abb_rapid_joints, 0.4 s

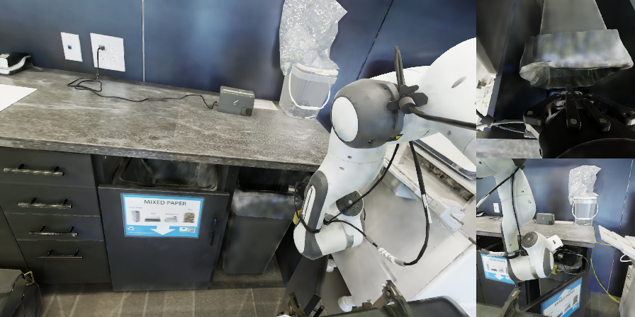R joints 9 73 -18 -110 0 235 22, 661 -94 -119, 80 -13 -59, 17 99 2, 0. Camera 17 363 433, 81 -25 -53, -18 -97 19
MoveAbsJ [9.0,72.9,-18.2,-110.3,0.4,235.2,21.8], vmax, fine, tool0;
g_MoveTo 0.4;

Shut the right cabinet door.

MoveAbsJ [4.3,62.0,-19.9,-123.8,-8.9,227.3,24.7], vmax, fine, tool0;
g_MoveTo 0.3;
